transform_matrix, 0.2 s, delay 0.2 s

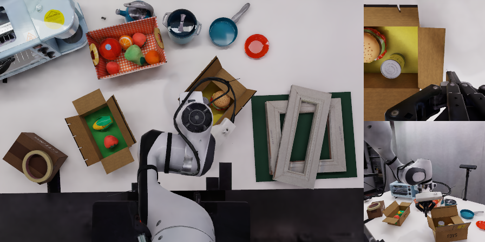R 477 -65 168, -2 0 -100, -76 65 2, 0. Camera 441 -23 1165, 6 -2 -100, 0 -100 2
matrix: -0.648 -0.761 -0.022 0.477 -0.761 0.648 0.002 -0.065 0.013 0.019 -1.000 0.168; gripper: 0.000

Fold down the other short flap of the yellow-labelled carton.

matrix: -0.655 -0.756 0.006 0.460 -0.756 0.655 -0.006 -0.060 0.001 -0.009 -1.000 0.124
